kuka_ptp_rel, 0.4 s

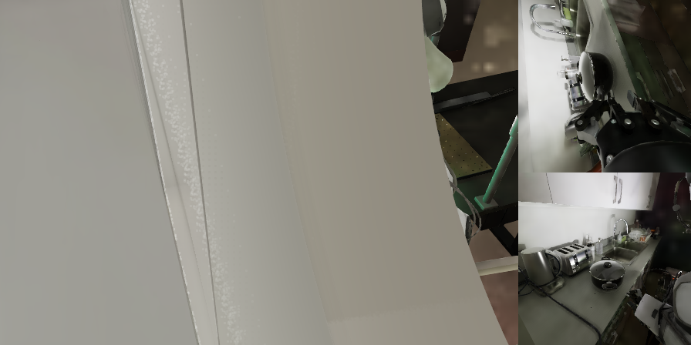R joints 27 34 40 -129 -76 95 70, 343 315 107, 66 -55 -52, -41 31 -86, 37. Camera 782 1022 1162, -24 -67 -70, -94 33 0

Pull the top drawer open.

PTP_REL {A1 8.63, A2 10.96, A3 -5.17, A4 5.25, A5 -7.81, A6 -4.83, A7 2.43}
GRIP(36.7)
